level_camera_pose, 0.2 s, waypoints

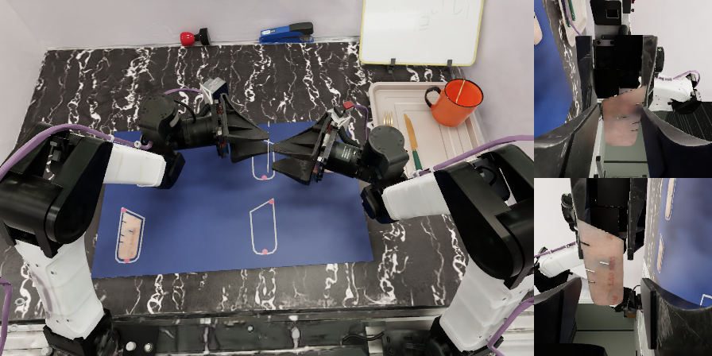R 19 564 328, -93 2 37, 1 100 -1, 61. L -15 555 358, 99 0 16, 0 -100 2, 39. Camera 702, -1 90 44, 100 1 0
R505641332407502537501600499061 L496639340599500516500400502039

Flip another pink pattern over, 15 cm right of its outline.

R502639332407499537499600502060 L496639340599500516500400502034
